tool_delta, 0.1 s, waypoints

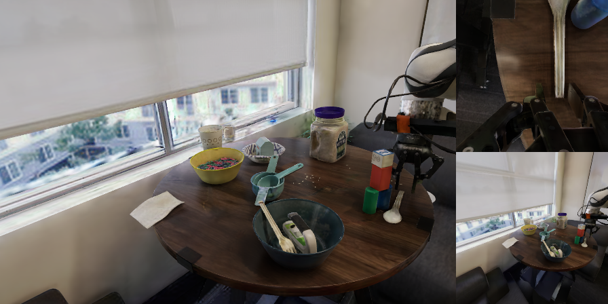R 429 400 625, -16 96 -23, -78 2 62, 32. Camera 423, -3 39 92, 100 9 0

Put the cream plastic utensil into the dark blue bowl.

R505501510498501498499
